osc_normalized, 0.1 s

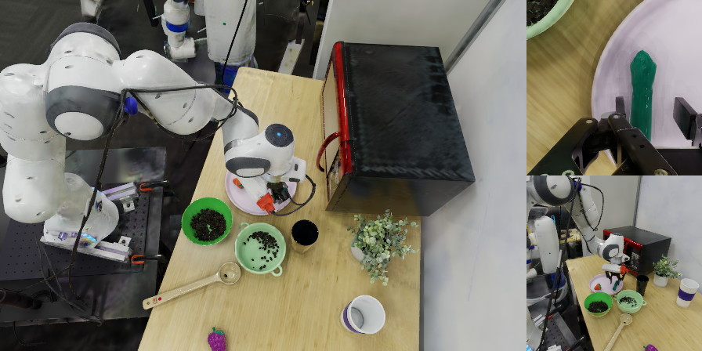R 554 48 44, -3 -1 -100, -52 85 1, 50. Camera 491 -404 1056, 4 46 -89, 100 -7 1

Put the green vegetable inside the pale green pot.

[0.000, 0.000, -0.019, 0.000, 0.000, 0.000, -0.13]
